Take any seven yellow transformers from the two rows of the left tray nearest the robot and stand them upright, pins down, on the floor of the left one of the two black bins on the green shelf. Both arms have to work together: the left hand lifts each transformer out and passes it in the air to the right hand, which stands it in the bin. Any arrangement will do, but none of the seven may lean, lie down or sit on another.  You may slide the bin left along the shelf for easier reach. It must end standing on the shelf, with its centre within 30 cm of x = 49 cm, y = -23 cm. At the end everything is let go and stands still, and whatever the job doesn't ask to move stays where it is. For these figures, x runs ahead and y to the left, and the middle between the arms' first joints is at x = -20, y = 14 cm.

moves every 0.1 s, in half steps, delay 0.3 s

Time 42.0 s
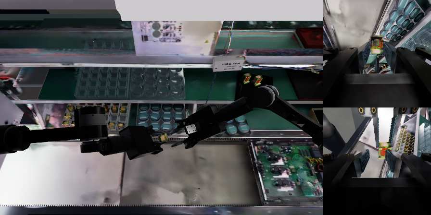C558 R510682331434575497467474591039 L501684331545580541462476589031

hold
hold
R494508500501500497509
R487516501501498497509
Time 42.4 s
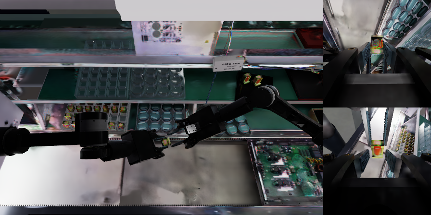C558 R510682331434575497467474591039 L502683328545580540466474590031

R485518499502498499507
R487518499
R487518499
R485518499
R490510497
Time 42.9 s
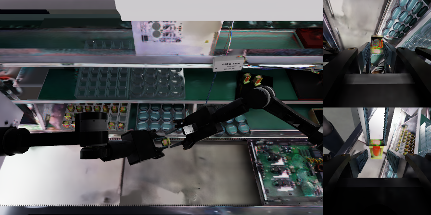C558 R508685332435576498466473590046 L502683328545580540466474590031

R493508498
R491512499
R491510499
R494506500
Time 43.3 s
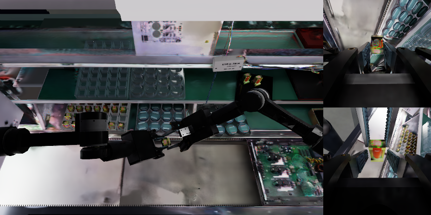C558 R505688332435576498466473590046 L502683328545580540466474590031

R497502499500500500483
R500500500500500500483
R500500500498500501489
hold
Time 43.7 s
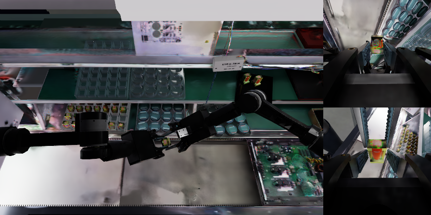C558 R504690332435576498466473590043 L502683328545580540466474590031

hold
hold
L499500498500500500513
L497498499500500500513
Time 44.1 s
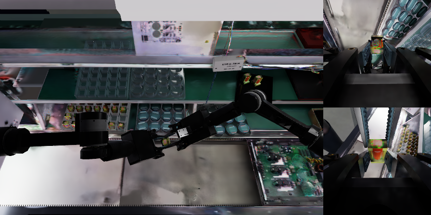C558 R504690332435576497466474590031 L502683329545580540466474590031

R503496501 L495494498500500500510
R506494500 L493490494
R511488500 L491484493
R515482501 L488480492
R518480502 L488478492
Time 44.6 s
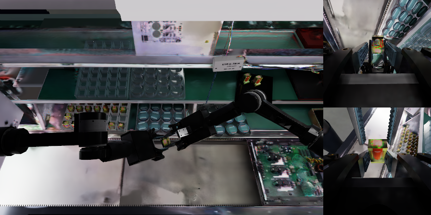C558 R504690332435576497466474590031 L502682328545580540466474590041

R518480502 L488478492
R509488501 L493488494
R503496501
hold
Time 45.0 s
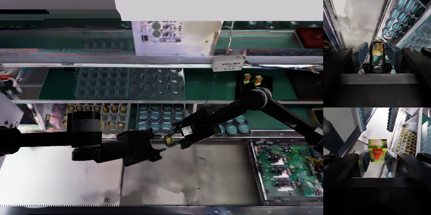C558 R508686332435576497466474590031 L500678326545580540467473590041

hold
R504502509500506500500
R518504540498518501500
R542506580494536500500
R567508613491552504500
